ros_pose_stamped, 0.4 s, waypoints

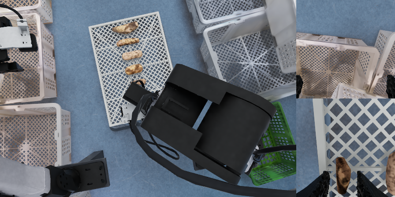R 158 -16 164, -1 18 -98, 100 3 -1, 33. L 380 325 343, -2 0 -100, -100 -5 2, 93. Camera 143 -17 862, 9 -2 -100, -17 -98 1
right_pose: {position: {x: 0.1577, y: -0.0158, z: 0.1643}, orientation: {x: -0.693, y: -0.715, z: -0.062, w: 0.069}}
right_gripper: {position: 0.0325}
left_pose: {position: {x: 0.3800, y: 0.3247, z: 0.3435}, orientation: {x: 0.725, y: -0.689, z: -0.004, w: 0.007}}
left_gripper: {position: 0.0933}

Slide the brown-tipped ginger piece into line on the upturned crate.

right_pose: {position: {x: 0.1628, y: -0.0113, z: 0.1845}, orientation: {x: -0.695, y: -0.712, z: -0.076, w: 0.072}}
right_gripper: {position: 0.0337}
left_pose: {position: {x: 0.3799, y: 0.3246, z: 0.3435}, orientation: {x: 0.725, y: -0.689, z: -0.004, w: 0.007}}
left_gripper: {position: 0.0940}
